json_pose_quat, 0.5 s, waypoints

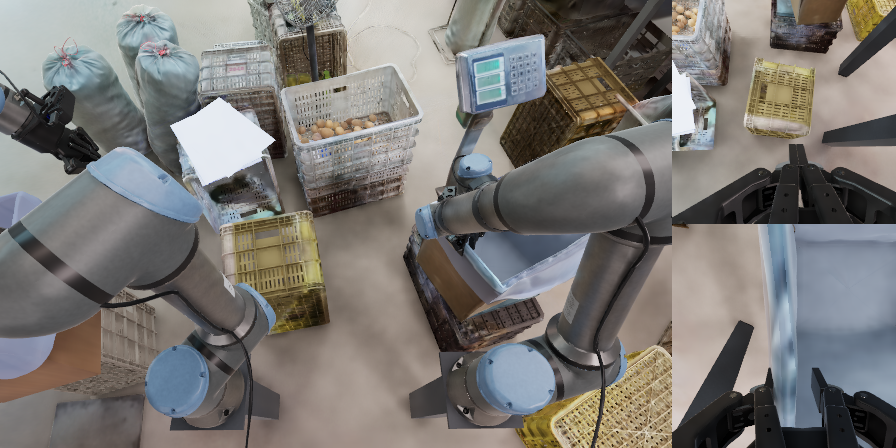R 385 -360 693, -26 -15 -95, 48 -88 0, 36. L 426 510 1053, 1 -45 -89, -94 -30 14, 1. Camera -81 3 1733, 47 1 -88, -1 -100 -2
{"right": {"position": [0.385, -0.360, 0.693], "rotation": [0.039, 0.958, 0.244, -0.148], "gripper": 0.036}, "left": {"position": [0.426, 0.510, 1.053], "rotation": [0.186, 0.794, -0.562, 0.139], "gripper": 0.001}}

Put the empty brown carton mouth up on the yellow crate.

{"right": {"position": [0.384, -0.360, 0.694], "rotation": [0.039, 0.957, 0.244, -0.150], "gripper": 0.000}}
